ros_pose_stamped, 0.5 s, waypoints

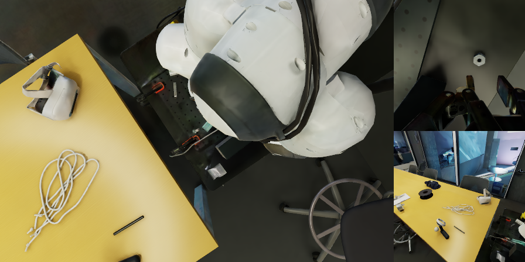R -85 269 61, 14 -7 -99, -38 92 -11, 35. Camera 129 131 997, -1 -2 -100, -85 53 0
pose: {position: {x: -0.0847, y: 0.2691, z: 0.0605}, orientation: {x: -0.199, y: 0.977, z: -0.046, w: 0.060}}
gripper: {position: 0.0354}

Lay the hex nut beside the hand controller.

pose: {position: {x: -0.0948, y: 0.2565, z: 0.0165}, orientation: {x: -0.194, y: 0.980, z: -0.041, w: 0.027}}
gripper: {position: 0.0353}
